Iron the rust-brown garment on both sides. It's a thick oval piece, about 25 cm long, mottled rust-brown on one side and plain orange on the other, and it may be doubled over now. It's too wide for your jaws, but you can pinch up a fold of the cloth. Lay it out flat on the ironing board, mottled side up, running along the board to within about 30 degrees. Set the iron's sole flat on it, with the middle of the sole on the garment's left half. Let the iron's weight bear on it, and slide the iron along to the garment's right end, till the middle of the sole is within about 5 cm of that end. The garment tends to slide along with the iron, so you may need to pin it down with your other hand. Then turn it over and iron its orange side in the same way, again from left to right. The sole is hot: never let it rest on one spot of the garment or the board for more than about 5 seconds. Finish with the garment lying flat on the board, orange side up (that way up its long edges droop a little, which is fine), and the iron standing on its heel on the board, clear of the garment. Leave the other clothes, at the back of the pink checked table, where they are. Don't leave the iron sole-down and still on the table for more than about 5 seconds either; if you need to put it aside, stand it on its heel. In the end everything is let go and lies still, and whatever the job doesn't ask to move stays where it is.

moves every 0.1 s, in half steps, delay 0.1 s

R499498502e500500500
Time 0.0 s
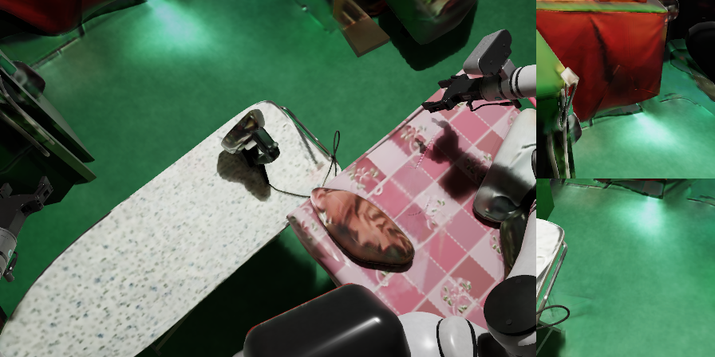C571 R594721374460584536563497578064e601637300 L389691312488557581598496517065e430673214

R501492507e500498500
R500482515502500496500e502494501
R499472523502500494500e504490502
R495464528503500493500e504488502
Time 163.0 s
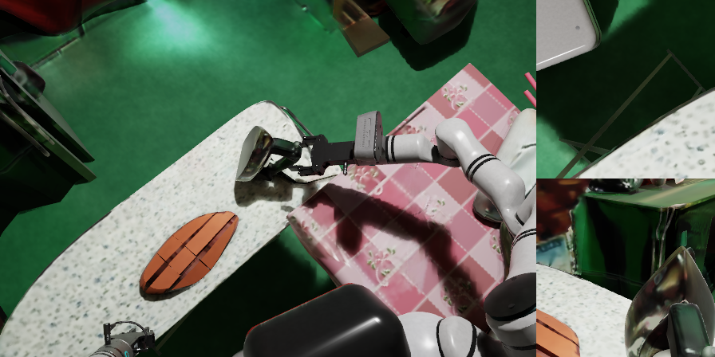C571 R514727338413548513515502599051e602660286 L435733247498597525400500493021e402630194

R524480499
R520482500
R520482500
R522480499
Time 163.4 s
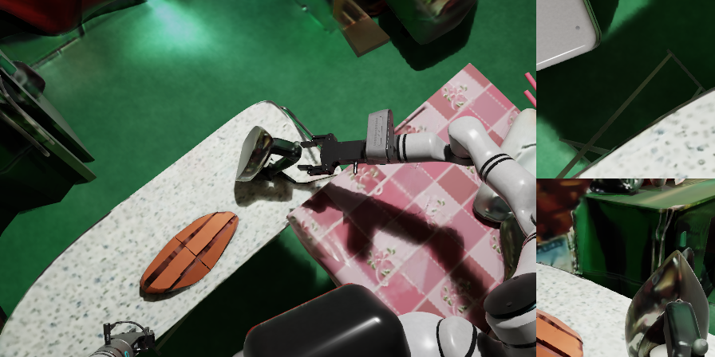C571 R518724338413548513515502599051e606658285 L435733247498597525400500493021e402630194

R524478499
R524478499
R524478499
R520484500
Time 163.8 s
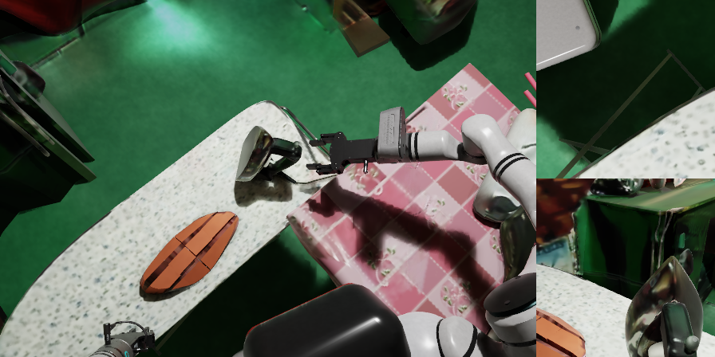C571 R523721337413548513515502599051e610655283 L435733247498597525400500493021e402630194

R520484500
R520480498
R524478499
R525478497
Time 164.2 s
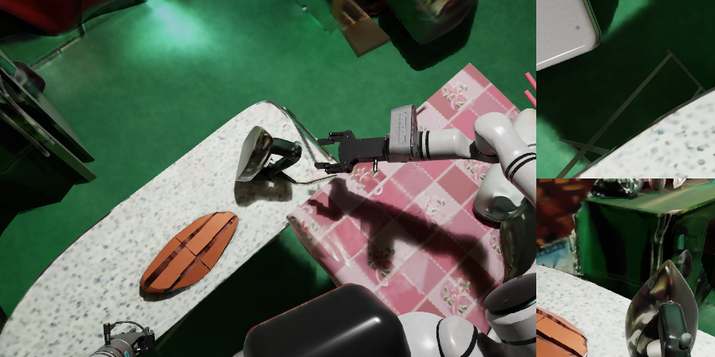C571 R527718336413548513515502599051e613653282 L435733247498597525400500493021e402630194

R525478497
R518482499
R508490501
R502494501
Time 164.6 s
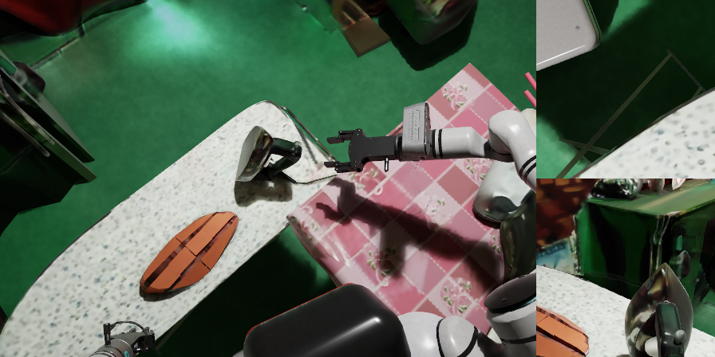C571 R531715336413548513516502599051e615650280 L435733247498597525400500493021e402630194

R500496500
R499496502
R499496502
R499496502
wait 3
R500498500500500500513 L500500500498500499540
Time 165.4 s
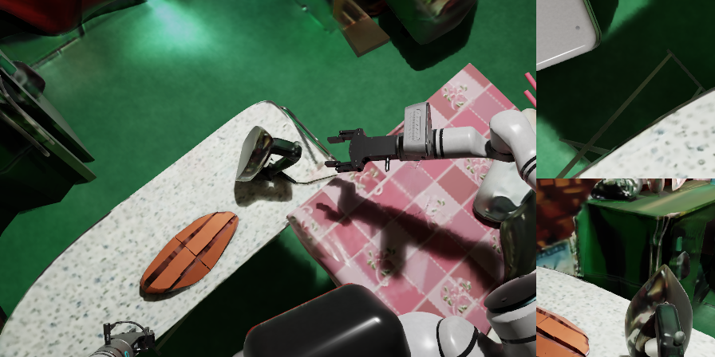C571 R531714336413548513516502599051e615650280 L435733247498597525400500493021e402630194

R500498500500500500513 L500500500498500499540
R500500500500500500509 L498500504500500500531
L499500502500500500511
hold
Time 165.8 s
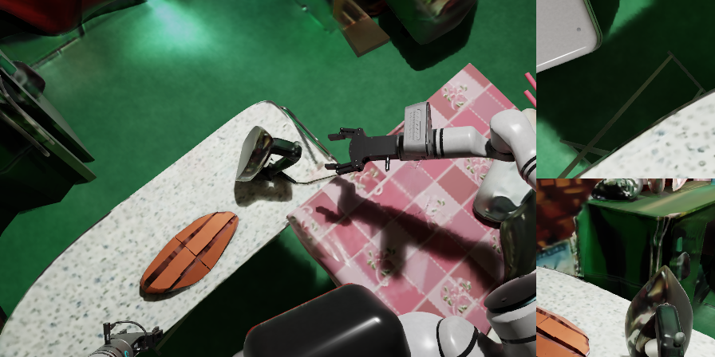C571 R531714336413548513515501599063e616650280 L435733247499597524400500493063e402630195

hold
hold
hold
hold
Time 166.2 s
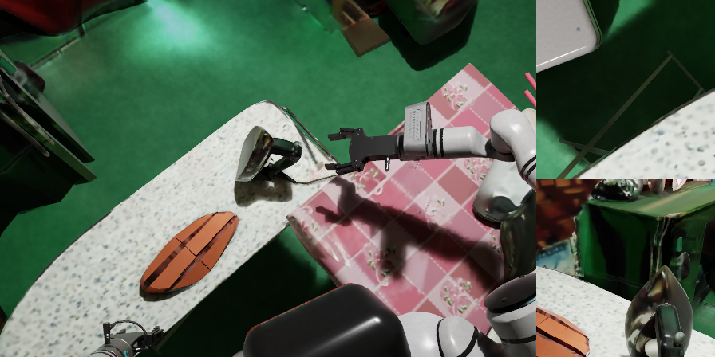C571 R531714336413548513515501599063e616650280 L435733247499597524400500493063e402630195

hold
hold
hold
hold
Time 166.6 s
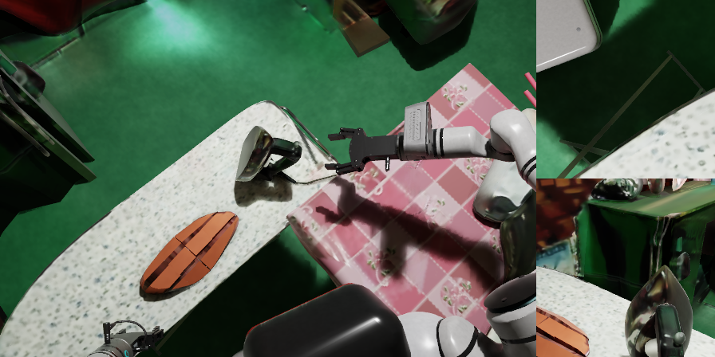C571 R531714336413548513515501599063e616650280 L435733247499597524400500493063e402630195

hold
hold
hold
hold
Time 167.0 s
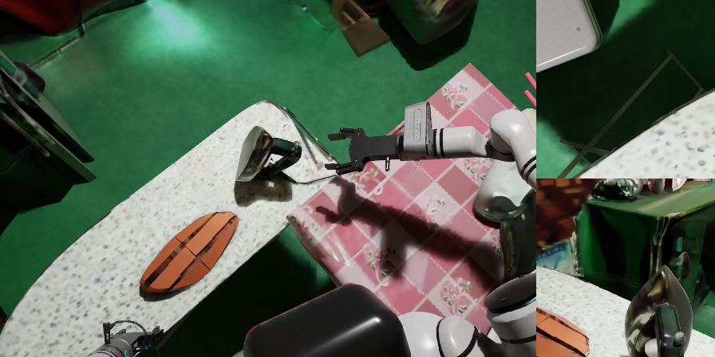C571 R531714336413548513515501599063e616650280 L435733247499597524400500493063e402630195

done
